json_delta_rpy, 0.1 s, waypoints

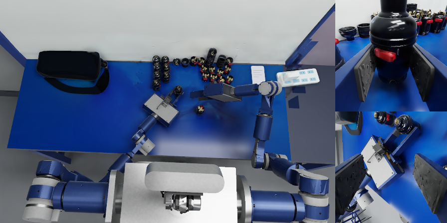R 437 -81 169, 12 74 -67, 12 -68 -73, 53. L 503 -1 38, 79 -57 -21, -59 -81 -1, 35. Camera 1 37 1297, 30 0 -95, 5 -100 1

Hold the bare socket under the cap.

{"right": {"position": {"x": 0.2, "y": 0.2, "z": 0.9}, "rotation": {"roll": 0.1, "pitch": -0.2, "yaw": 0.0}}, "left": {"position": {"x": 6.1, "y": -3.5, "z": -4.9}, "rotation": {"roll": 0.0, "pitch": -0.2, "yaw": -0.1}, "grip": 0.00}}
